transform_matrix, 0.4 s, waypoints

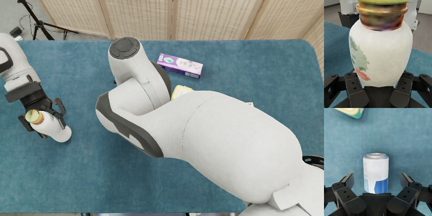R 545 101 103, -1 0 -100, -100 -6 1, 85. L 431 371 110, -71 -50 -49, -58 82 0, 55. Camera 246 -8 850, 37 3 -93, 8 -100 0
right matrix: 0.064 -0.998 -0.007 0.545 -0.998 -0.064 0.002 0.101 -0.002 0.006 -1.000 0.103; gripper: 0.085
left matrix: -0.400 -0.577 -0.712 0.431 -0.285 0.817 -0.502 0.371 0.871 0.002 -0.491 0.110; gripper: 0.055

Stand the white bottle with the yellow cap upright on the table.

right matrix: 0.062 -0.998 -0.002 0.548 -0.998 -0.062 0.000 0.102 0.000 0.002 -1.000 0.036
left matrix: -0.391 -0.575 -0.718 0.433 -0.290 0.818 -0.498 0.370 0.874 0.014 -0.486 0.092; gripper: 0.016
